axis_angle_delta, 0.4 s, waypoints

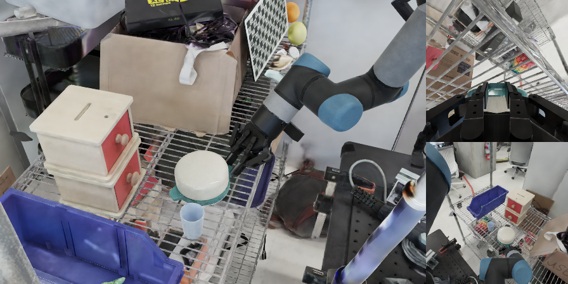R 578 -110 27, 44 52 -73, -77 64 0, 24. Camera 370 570 741, 27 -69 -67, -93 -36 0

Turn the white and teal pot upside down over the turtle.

position: 0.0 0.0 0.0; rotation: -0.88 0.47 0.01 0.3; gripper: 5.0
